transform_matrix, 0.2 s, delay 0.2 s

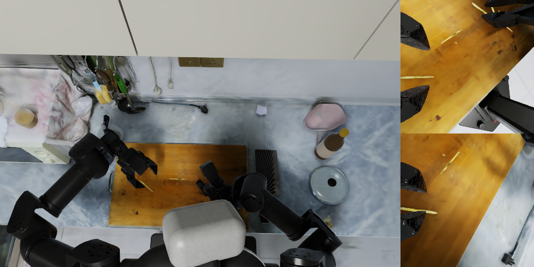R 362 0 59, 48 33 -82, 57 -82 0, 31. L 336 215 110, -29 -37 -88, -78 63 0, 60. Camera 62 -10 1304, 37 2 -93, 3 -100 -1
right matrix: 0.670 0.569 0.477 0.362 0.466 -0.822 0.328 0.000 0.578 0.003 -0.816 0.059; gripper: 0.031
left matrix: -0.553 -0.780 -0.293 0.336 -0.686 0.626 -0.370 0.215 0.472 -0.004 -0.882 0.110; gripper: 0.060

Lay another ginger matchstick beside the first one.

right matrix: 0.713 0.485 0.507 0.362 0.400 -0.874 0.275 -0.009 0.576 0.007 -0.817 0.048; gripper: 0.032
left matrix: -0.554 -0.780 -0.293 0.336 -0.686 0.626 -0.370 0.215 0.472 -0.004 -0.882 0.110
